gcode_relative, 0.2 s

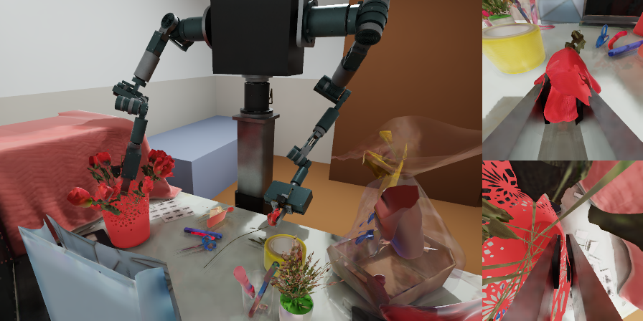R 530 -246 142, 29 -17 -94, -64 -76 -6, 5. L 302 207 46, 90 -7 -43, -8 -100 -1, 16. Base. Head 0 58. Camera 1078 537 569, -81 -48 -34, -51 86 0

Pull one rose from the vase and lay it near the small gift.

T1 G91 G1 X0.0 Y0.0 Z0.0 A0.0 B0.0 C0.0 S0.0
T2 G91 G1 X-3.8 Y-4.8 Z-11.2 A0.2 B0.0 C0.3 S11.9
